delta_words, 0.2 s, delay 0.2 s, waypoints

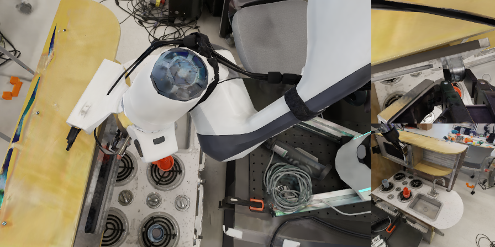R -144 590 229, -42 90 15, 35 1 94, 25. Camera 952, 0 92 39, 100 0 0

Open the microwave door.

R right 101 up 1 near 47 tipnear 6 cw 18 tipright 10 close 25
